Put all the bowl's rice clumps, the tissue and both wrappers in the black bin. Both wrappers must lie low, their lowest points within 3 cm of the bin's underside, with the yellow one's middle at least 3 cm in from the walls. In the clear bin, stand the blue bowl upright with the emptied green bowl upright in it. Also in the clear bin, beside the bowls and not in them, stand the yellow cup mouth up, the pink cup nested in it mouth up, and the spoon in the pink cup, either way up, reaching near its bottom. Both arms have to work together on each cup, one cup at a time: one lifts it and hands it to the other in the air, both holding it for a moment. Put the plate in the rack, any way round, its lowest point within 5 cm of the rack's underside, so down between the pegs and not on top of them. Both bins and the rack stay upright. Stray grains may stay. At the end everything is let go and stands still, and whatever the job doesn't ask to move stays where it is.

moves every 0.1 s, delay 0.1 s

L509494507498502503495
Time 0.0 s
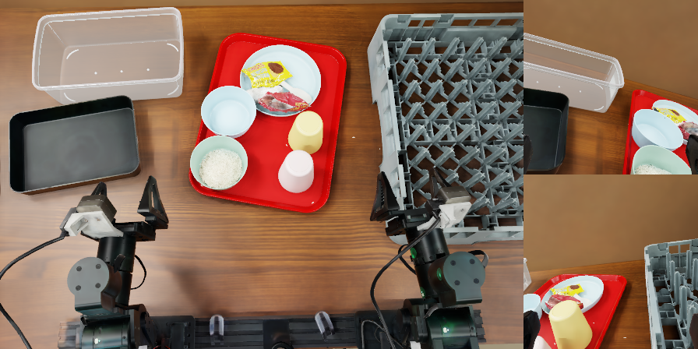C572 R566680312484501599597520515095 L449683308501507600596472501095

L519488514496504506495
L534495527489506512487
L542499537486506517489
L548511545481506522484
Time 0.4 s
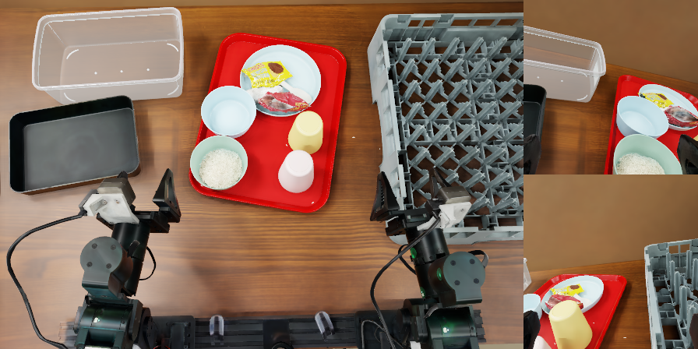C572 R566680312484501599597520515095 L462685316513522597597478491080

L550515548479506524488
L553511549481507525483
L555509549481509524488
L557509549482510524483
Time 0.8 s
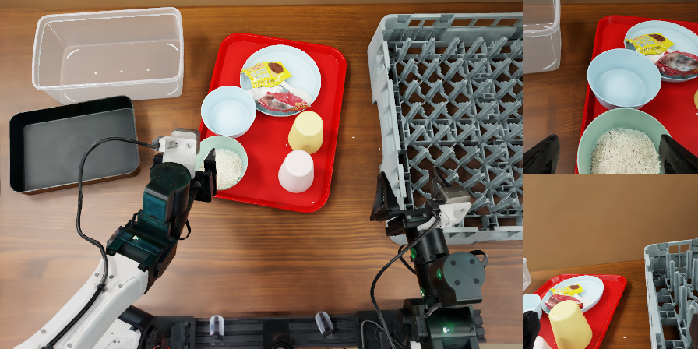C572 R566680312484501599597520515095 L481696331514557581599500483057

L560509550482512523488
L552517549482513521484
L543524549483513520489
L527527540490510513494
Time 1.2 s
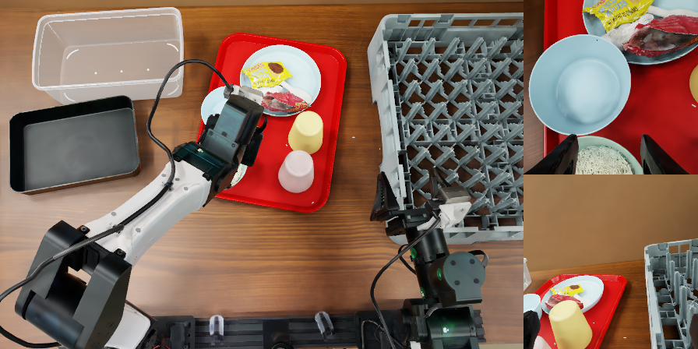C572 R566680312484501599597520515095 L497705347505580559594517469035

L518526532497507506500
L506521512499505503500
L501516502498504502500
L500508499499503502500
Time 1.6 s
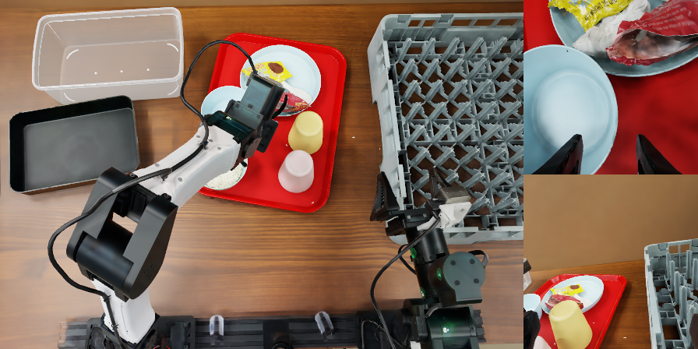C572 R566680312484501599597520515095 L501713352504583555591521463034

L499507499
L499507499
L499507499
L499507499
L499507499
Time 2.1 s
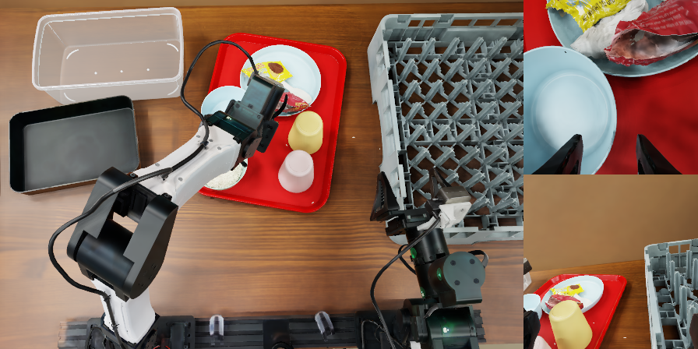C572 R566680312484501599597520515095 L501713352504584555590521462034

L499506500
L499506500
L499504500
hold
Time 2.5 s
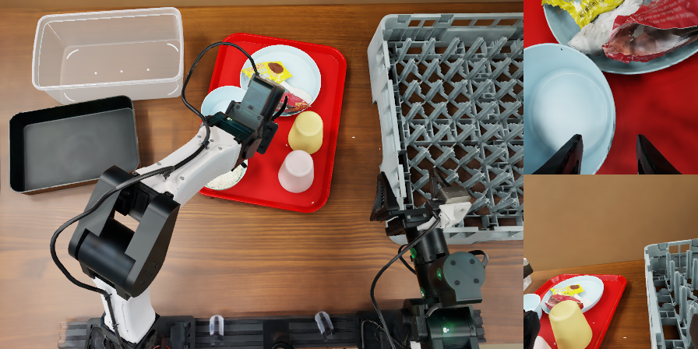C572 R566680312484501599597520515095 L501715351503584554589522461034

hold
hold
L505504513502500498500
L509508526504500497500
L509515529503500498500
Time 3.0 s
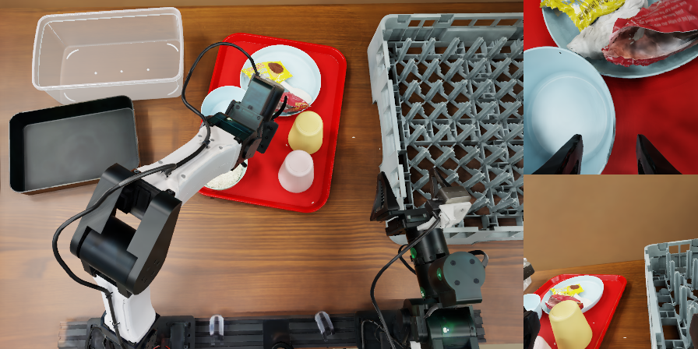C572 R566680312484501599597520515095 L501718354504583555590521461034

L508514528
L504509515501500499500
L500507503499501500500
hold
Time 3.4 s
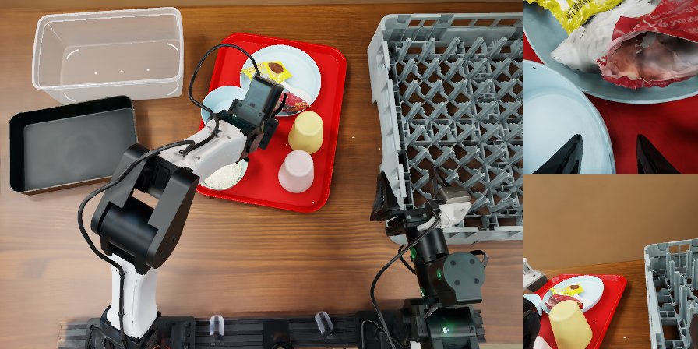C572 R566680312484501599597520515095 L501725358504584554590521461034

L502497501
L502497501
L501497501
L501497501
L501497501
L501497501
L501497501
L501497501
L501497501
L501497501
L501497501
L501497501
L501497501500500500474
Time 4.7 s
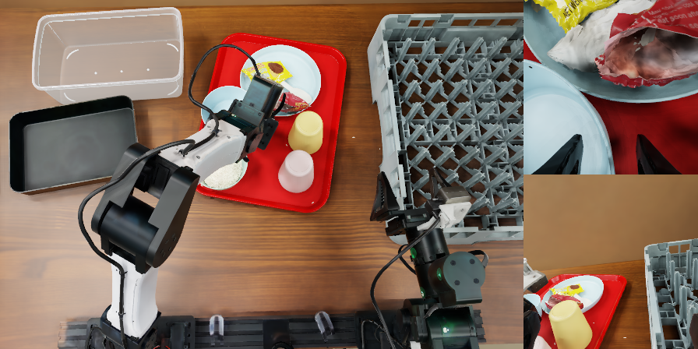C572 R566680312484501599597520515095 L501726358504584554589521461034

L501497501500500500474
L501497502501500500489
L501497502
L501497501
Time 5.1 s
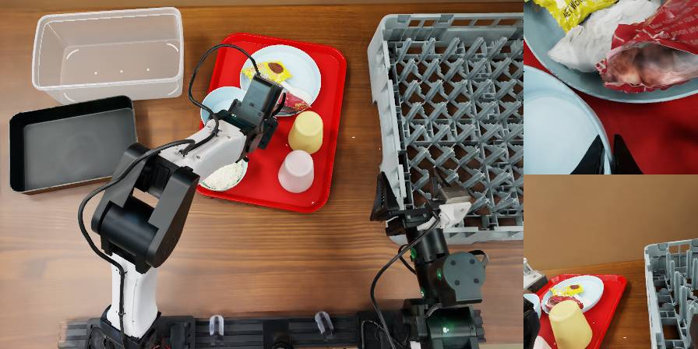C572 R566680312484501599597520515095 L501726358504584554589521460007

L501498501
L501498501500500500493
L500498502500499500493
L500498501500499500494
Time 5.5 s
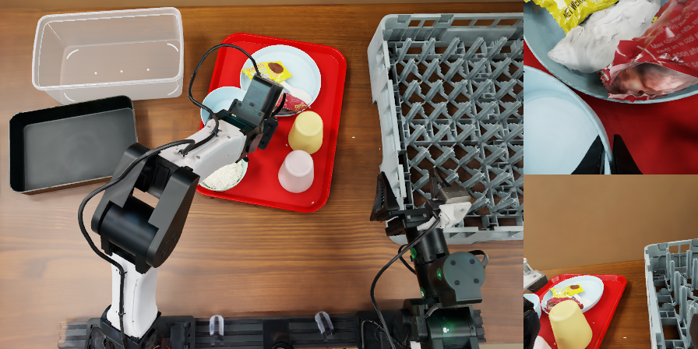C572 R566680312484501599597520515095 L501725358504584554589521460006

L501498501501500500494
L500499501500500500494
L503469507504499498494
L507438513508499496494
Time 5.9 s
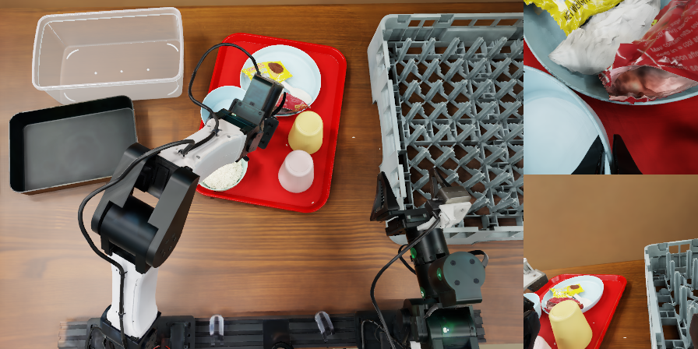C572 R566680312484501599597520515095 L501725358504585553589521460006

L504415513509494495494
L498400511509490494494
L474411517509485495494
L454429523507483496494
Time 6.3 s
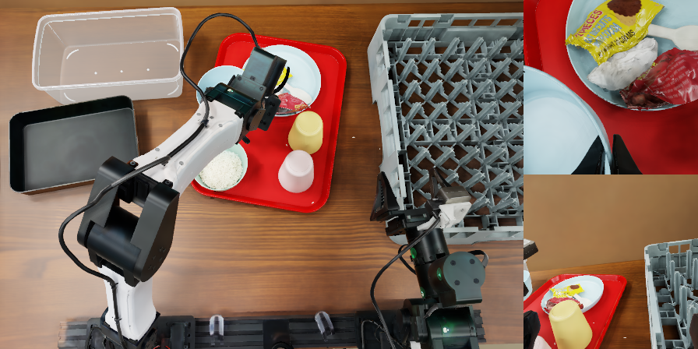C572 R566680312484501599597520515095 L501699361503582557592520466006

L434458527502482500494
L424476530500482502494
L425480531500483501494
L428484531499485501494
